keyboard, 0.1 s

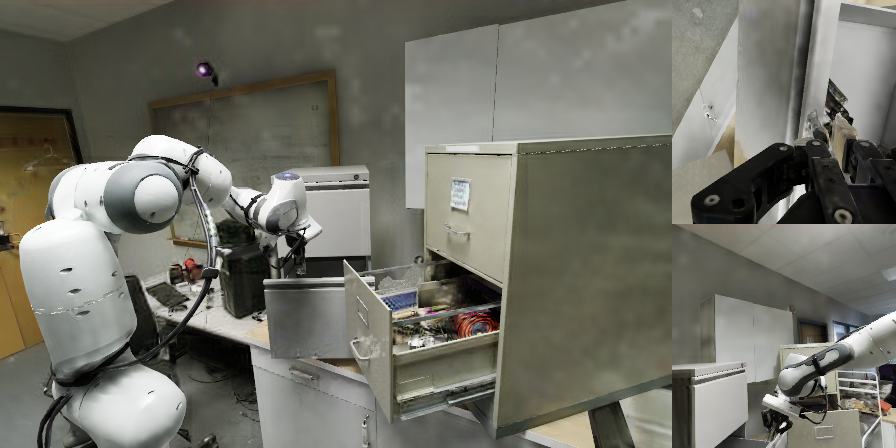R -133 389 1017, 1 92 38, -3 -38 92, 14. Camera 784, -1 23 97, 100 5 0

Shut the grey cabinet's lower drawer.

> d1 f14 s2 i1 x1
